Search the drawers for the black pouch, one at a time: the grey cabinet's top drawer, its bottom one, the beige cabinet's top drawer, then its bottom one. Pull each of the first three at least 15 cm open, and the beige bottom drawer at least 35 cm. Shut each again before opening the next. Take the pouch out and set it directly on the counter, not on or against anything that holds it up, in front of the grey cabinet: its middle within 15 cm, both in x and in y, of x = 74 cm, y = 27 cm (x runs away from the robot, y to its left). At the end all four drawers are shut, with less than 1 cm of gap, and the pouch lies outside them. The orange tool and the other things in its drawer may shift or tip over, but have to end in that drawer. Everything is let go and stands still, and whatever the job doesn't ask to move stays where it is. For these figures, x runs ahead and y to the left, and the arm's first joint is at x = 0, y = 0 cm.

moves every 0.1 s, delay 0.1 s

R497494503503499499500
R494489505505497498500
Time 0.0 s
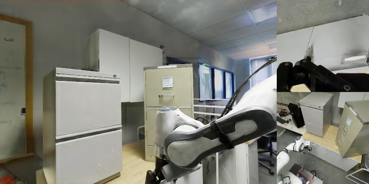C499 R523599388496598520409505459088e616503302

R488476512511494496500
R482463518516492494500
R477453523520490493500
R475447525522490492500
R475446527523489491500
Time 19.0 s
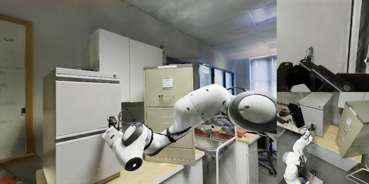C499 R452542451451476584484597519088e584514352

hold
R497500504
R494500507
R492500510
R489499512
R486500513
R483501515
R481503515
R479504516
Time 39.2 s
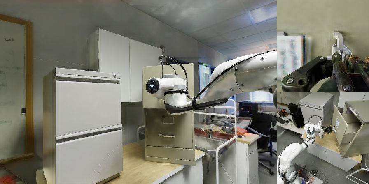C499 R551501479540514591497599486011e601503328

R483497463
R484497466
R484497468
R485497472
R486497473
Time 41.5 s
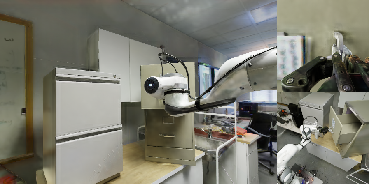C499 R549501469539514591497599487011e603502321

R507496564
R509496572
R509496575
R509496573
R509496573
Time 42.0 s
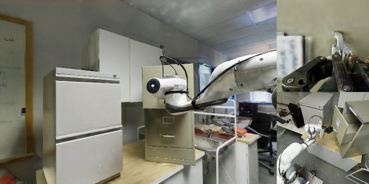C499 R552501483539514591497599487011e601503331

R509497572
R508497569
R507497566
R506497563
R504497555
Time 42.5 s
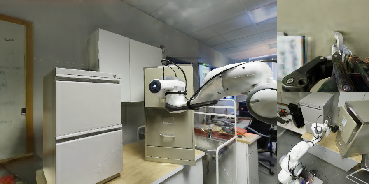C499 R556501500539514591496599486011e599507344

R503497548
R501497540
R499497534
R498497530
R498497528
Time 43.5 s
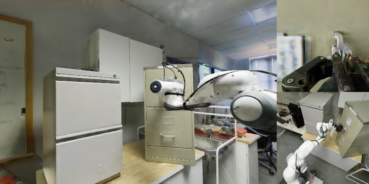C499 R559501512540515590496599486011e597512355

R497498524502498499490
R495497518502498499490
R494498512502498499490
R493498509502498499514
R493498507502498499500
R492498502502498499537
R492497497502498499529
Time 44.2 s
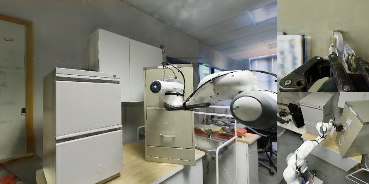C499 R559501512540515591496599486024e597512355

R489497483502499499532
R487497469501499499523
R488510463500500499521
R492522462499502499512
R499536470498504499500
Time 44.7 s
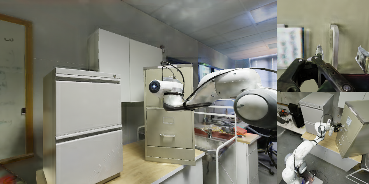C499 R554502507538515591496599485065e597510352

R502545480497505499500
R504549488497505499500
R504534492499504498500
R503532493499503498500
R501533494499503499500
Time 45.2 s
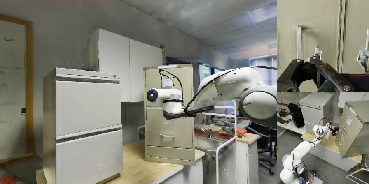C499 R554519502541520589495598480067e597508348

R500539495499503499500
R500531496500503499500
R499533497499503499500
R498536498499503499500
R498541499499503499500
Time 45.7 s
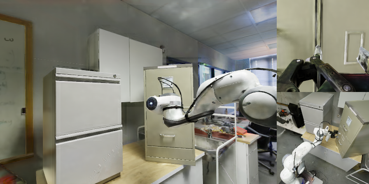C499 R555532501544524587494597476067e597509348

R497532500
R497534500499502499500
R497536500
R497540500499501499500
R497532500
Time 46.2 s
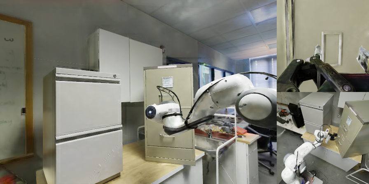C499 R555548500545528585493596472067e596510351

R497533501499501499500
R498535503499501499500
R498540504499501499500
R498532504
R499529509500501499500
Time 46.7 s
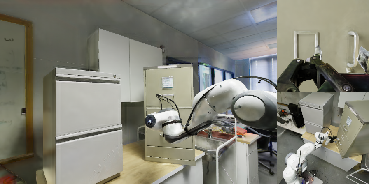C499 R555563500546532583492594468067e595512354

R501524512
R501521514
R500518515
R499515515
R497510514
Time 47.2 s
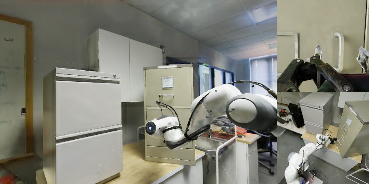C499 R557573502547533582492594466067e594514358

R497506515
R496503515
R496502516
R496503516
R496504517
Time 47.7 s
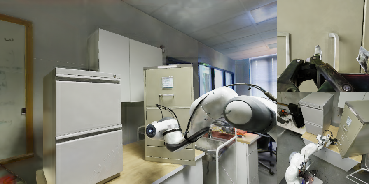C499 R557577504547533582492594466067e594516361

R496503516
R496501514
R495499512
R495497511
R495497510
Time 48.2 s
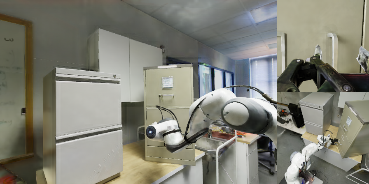C499 R558579506548533582492594466067e594517362

R495497509
R495499508
R496500506
R497500503
R498500501
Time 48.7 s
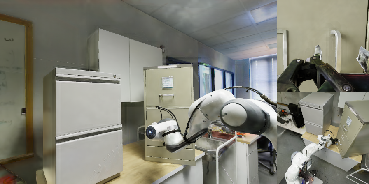C499 R557578508547531583493595468067e593518364

hold
R499499499
hold
hold
hold
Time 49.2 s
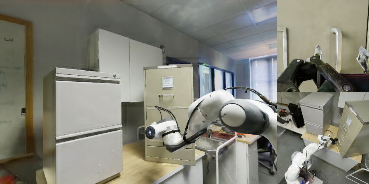C499 R556578509546531583493595468067e593518364

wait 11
R502502504499500500491
R503504510499500500491
R504505516499500500485
R504507521499500500492
R502507520499499500483
R500507517499499500489
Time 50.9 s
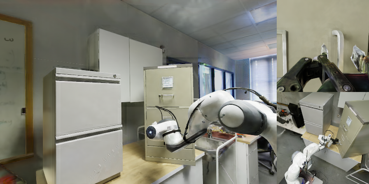C499 R558579511547531583492595469047e593519365

R499505513499499500476
R498503509499499499484
R498502507499499499464
R498501506499499499473
R498501504499499499482
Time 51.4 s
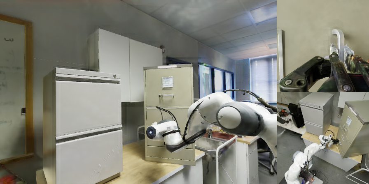C499 R558580513547532582492595469015e592521367

R498499502499499499488
R496499495499499499488
R494499487499499499488
R491499472
R488499458
R487499455
R484499443
R482499434
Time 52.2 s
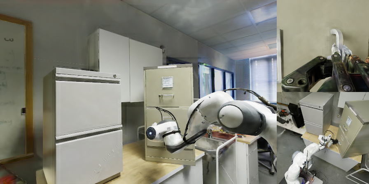C499 R557580510547532582492594468012e593519365

R481499428
R483499436
R482499434
R482499432
R481499429
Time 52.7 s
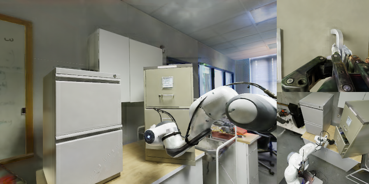C499 R554580495547531583493595468012e593514356

R483498438
R483498436
R482498434
R482498430
R481498427
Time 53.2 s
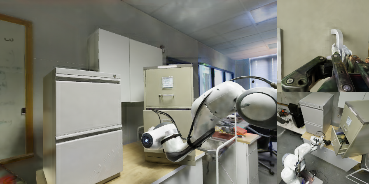C499 R551580482547531582493595468012e594510349

R481498425
R483498437
R487498450
R489498462500499501519
R491498470500499501519
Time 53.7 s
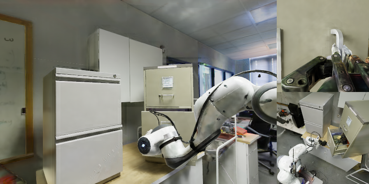C499 R547580465547532582493594468012e595506339

R491496469500499501540
R496496468500500500540
R503482474493502501532
R508468480486504502523
R509451485480506501513
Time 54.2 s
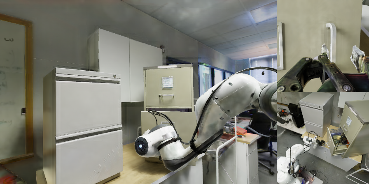C499 R542579458545535582492593464051e596505334

R505440490476506500505
R504437493474507500500
R503439493473508499500
R500441495472505503500
R497443496472501506500
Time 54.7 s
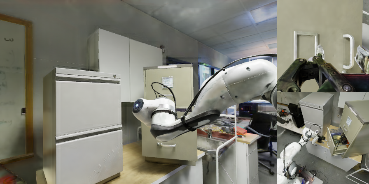C499 R544558454551554567487582444060e598503329

R495447499474496512500
R494450501477492515500
R495452501479489518500
R495452500480488519500
R496458505482488520500
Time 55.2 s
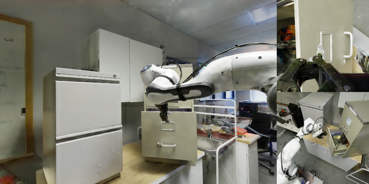C499 R544534453535579550479559422060e598504332

R497463511483488520500
R499477526485488521500
R501488538486489522500
R500498534489491516500
R499502534490492515500
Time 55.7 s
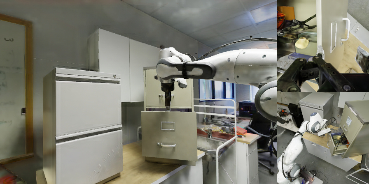C499 R545521458509591540477541412060e600505338

R496503532491492515500
R495514525492493512500
R497524519494495509500
R496531509495496505486
R494533502497497503486
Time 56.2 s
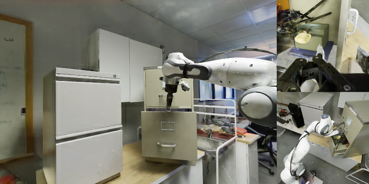C499 R547525471491594532477529407059e600509350

R495527495498497502466
R496520490498497501475
R499510487499498501460
R501503485499498501462
R501499485499498501471
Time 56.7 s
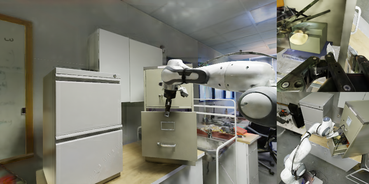C499 R545533472489595530477527406025e600509350

R501498487500498501480
R499498478500498501481
R497498469500498501481
R494498454499498501481
R490498440
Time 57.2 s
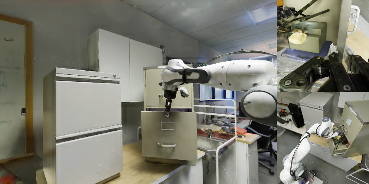C499 R545533471489594531477528407019e601508347

R489498433
R487498425
R486498421
R486498418
R488498428
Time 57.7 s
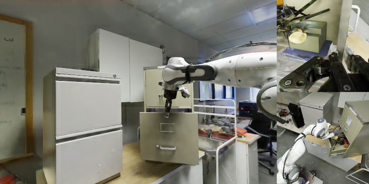C499 R542533459488594531478528407019e603504336

R488497427
R488497427
R488497426
R490497434
R489497432
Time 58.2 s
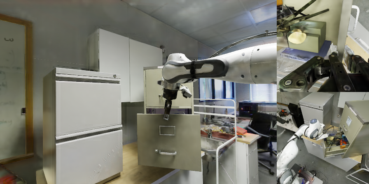C499 R538533442488595530478527406019e605502322

R489497430
R488497427
R490497434
R489497432
R489497431
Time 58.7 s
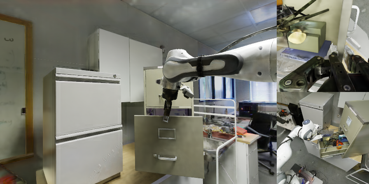C499 R535533428488595530478527406019e607502311

R489497432
R490496435
R493496446
R494496451
R495496456
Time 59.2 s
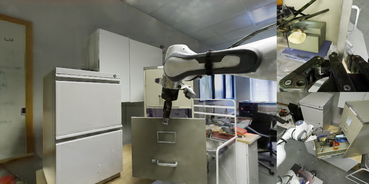C499 R532533414488595530478527406019e610503302

R496496459
R497496461
R497496463
R497496463
R497496463
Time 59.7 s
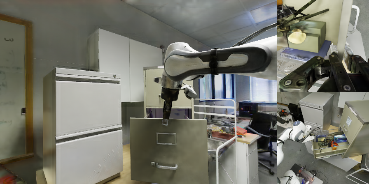C499 R530533409488595530478527406019e611504299

R497496463
R497496464
R498496466
R499496469
R499496471
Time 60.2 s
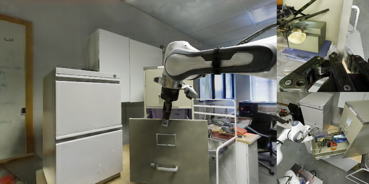C499 R530533406488595530478527406019e612504297

R500496473
R500496474
R500496474
R500496474
R500496474
R502495484499500500514
R505493494
R505489497499500500534
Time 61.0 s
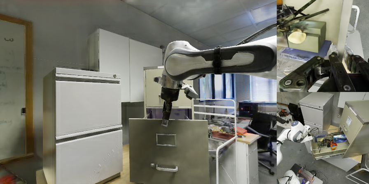C499 R530533405488594530478527406023e612504297

R506488500499500499526
R505476500498500499536
R503464498498499498528
R501455505498501496535
R499453512499503494526
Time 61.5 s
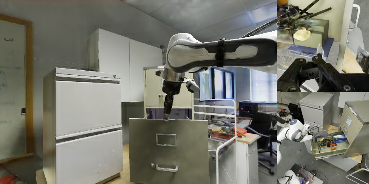C499 R531524405487594532477529407065e611504299

R496468528500507491519
R493483540500511488510
R491496539499511489500
R490502542499512489500
R491502545500514488500
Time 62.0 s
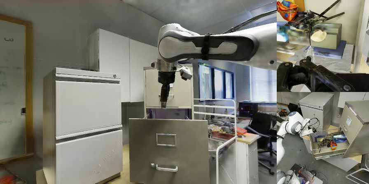C499 R531514415500593537473536411088e605502312

R493500543501514488500
R492502544500513490500
R493506545499513492500
R494508547498513493500
R493508536497510495500
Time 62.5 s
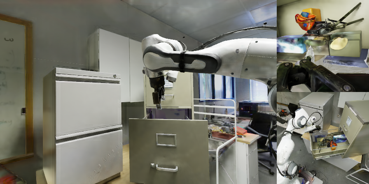C499 R531516432521589540465545418088e596504332

R493514533495508498500
R495519532494506500500
R499521534493506501500
R500518527494505501500
R501523525492503503500
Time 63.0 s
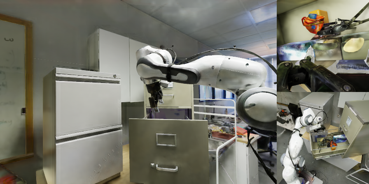C499 R531522447528589535460544420088e588511349

R503527524490501504500
R506531524489500505500
R506527519490499505500
R508530518488497508500
R508532518488495510500
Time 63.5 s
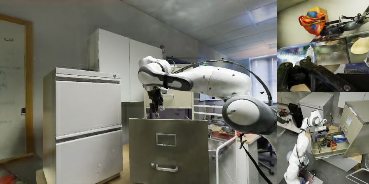C499 R533532457526593526456536418088e586517359

R509535520487494512500
R507529515489495509500
R507533515489495509500
R504533513489494509500
R503533513489494510500
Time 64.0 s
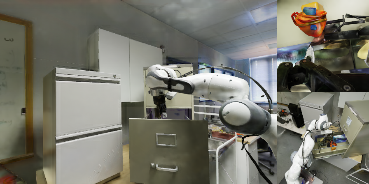C499 R538544466515598515455520413088e590520365

R504530512490494509500
R501522508492495508500
R499517505493496507500
R497512503494496506500
R497510502495496506500
